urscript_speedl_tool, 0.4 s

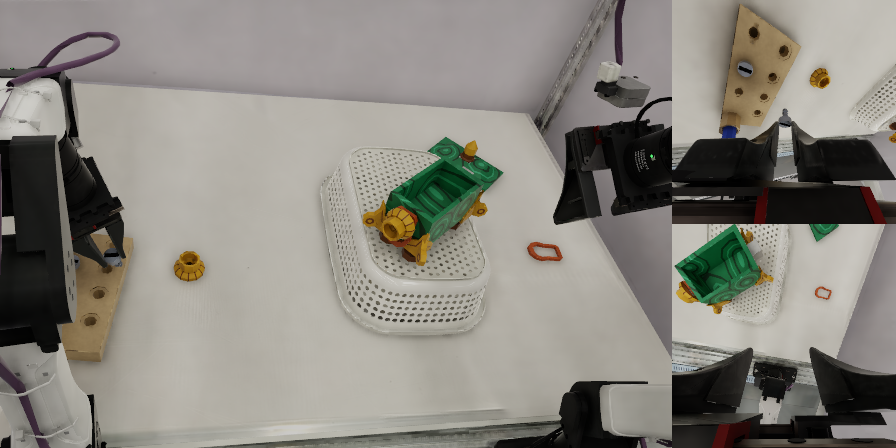R 413 464 537, -19 82 54, 94 0 33, 90. L -175 625 507, 19 96 22, 82 -28 50, 20. Camera 731, 14 71 69, 98 -19 0

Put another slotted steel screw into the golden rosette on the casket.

speedl(in_tool([0.000, 0.000, 0.000, 0.00, 0.00, 0.00]), a=5) # right
rq_move(0) # right
speedl(in_tool([-0.107, 0.247, -0.027, -0.96, 0.35, -0.03]), a=5) # left
rq_move(255) # left
